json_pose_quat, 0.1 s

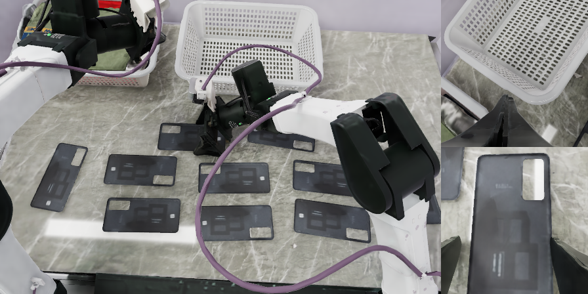R 390 62 23, -3 89 -45, 100 -1 -7, 86. L 510 131 216, 59 -72 -36, -81 -52 -28, 1. Camera 9 12 702, 46 0 -89, 1 -100 0
{"right": {"position": [0.390, 0.062, 0.023], "rotation": [0.389, -0.618, -0.587, -0.349], "gripper": 0.086}, "left": {"position": [0.510, 0.131, 0.216], "rotation": [0.162, 0.683, -0.462, 0.542], "gripper": 0.001}}

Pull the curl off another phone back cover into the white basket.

{"right": {"position": [0.379, 0.023, 0.088], "rotation": [0.391, -0.586, -0.602, -0.375]}, "left": {"position": [0.563, 0.095, 0.199], "rotation": [0.132, 0.785, -0.314, 0.518], "gripper": 0.000}}
